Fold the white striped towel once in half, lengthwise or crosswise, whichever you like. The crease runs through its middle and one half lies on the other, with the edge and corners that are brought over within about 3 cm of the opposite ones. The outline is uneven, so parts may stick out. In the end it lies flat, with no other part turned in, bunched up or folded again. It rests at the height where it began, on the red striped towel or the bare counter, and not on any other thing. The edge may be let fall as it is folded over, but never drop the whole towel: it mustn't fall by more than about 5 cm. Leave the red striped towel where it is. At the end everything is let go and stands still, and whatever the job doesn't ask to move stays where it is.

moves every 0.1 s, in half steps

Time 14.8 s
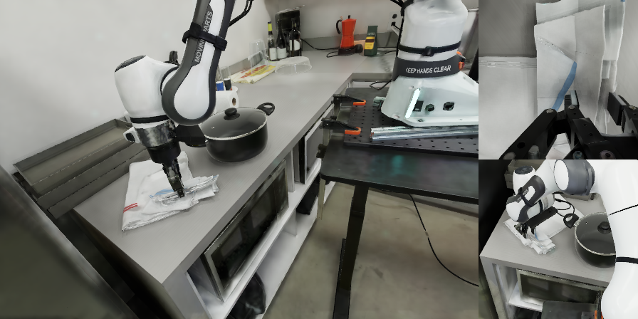C534 R441603371500600500534500406039e530464396

R503410499500500500528
R510380497499500497519
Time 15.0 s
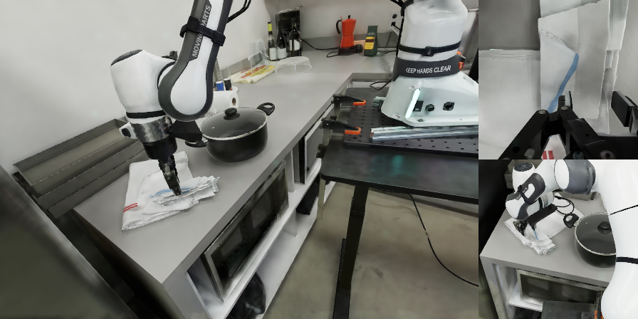C534 R439599371498600500534501406050e531462396

R522358493499500496531
R534350489498500493525
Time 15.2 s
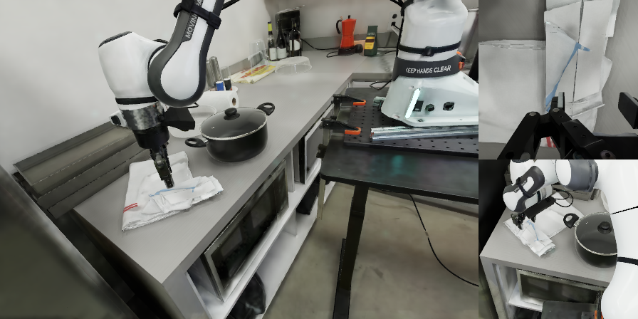C534 R437589371497600501535502406065e533457396

R544350484496500492523
R551354482496500492514
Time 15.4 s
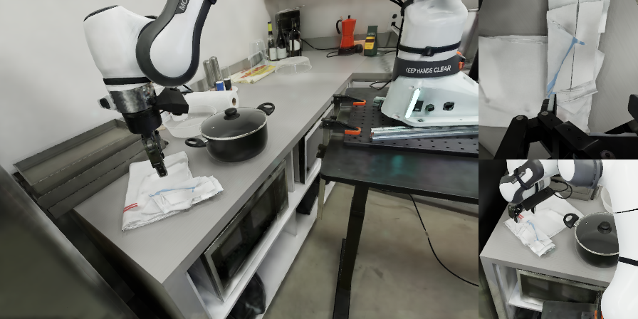C534 R436581370496600502535503406078e535453396

R552396487495500492506
R550438492495502492500
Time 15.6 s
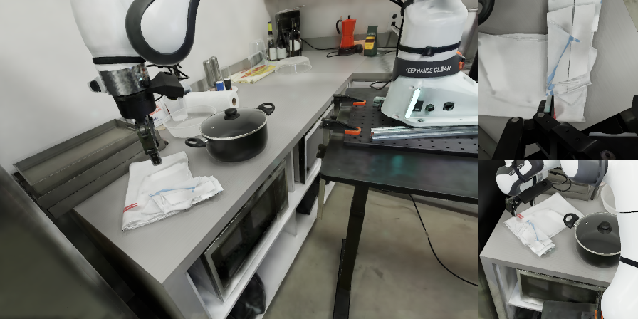C534 R437571369496600503535504407083e539447395

R548474498495502492500
R543492499493502489500
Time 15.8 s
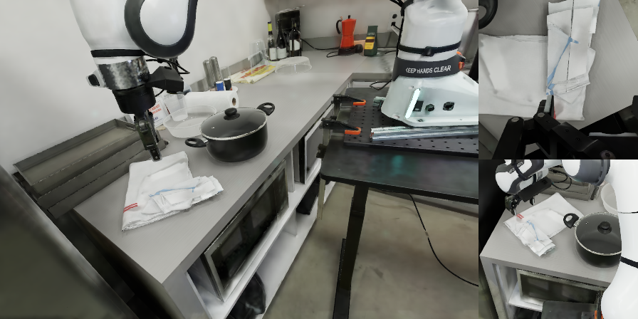C534 R438569369496600503535504407083e540446396

R539496499493502491500
R535492498493502491500
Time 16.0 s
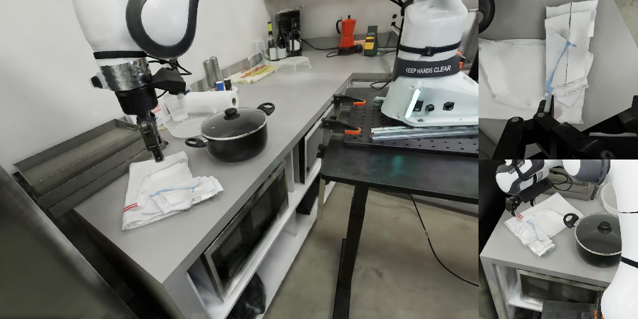C534 R439570369497600502535503406083e540446396

R528488499494500494500
R522486499
